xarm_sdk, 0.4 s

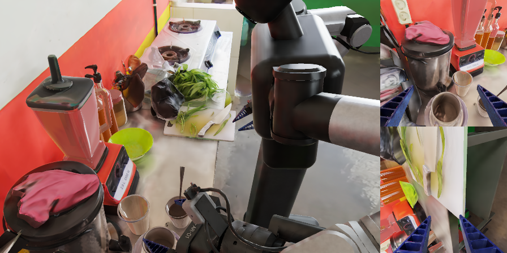R 94 -222 52, 81 18 -56, -58 9 -81, 46. L 246 409 303, 88 -39 -28, -41 -91 -1, 103. Camera 138 718 823, 12 -75 -64, -99 -16 -1
right.set_servo_cartesian([93.7, -222.0, 52.4, -124.7, 10.1, -84.1])
right.set_gripper_position(377)
left.set_servo_cartesian([246.0, 409.0, 303.2, -178.2, -74.0, -25.8])
left.set_gripper_position(850)

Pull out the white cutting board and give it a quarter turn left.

right.set_servo_cartesian([73.1, -213.9, 42.0, -118.6, 4.4, -83.7])
right.set_gripper_position(383)
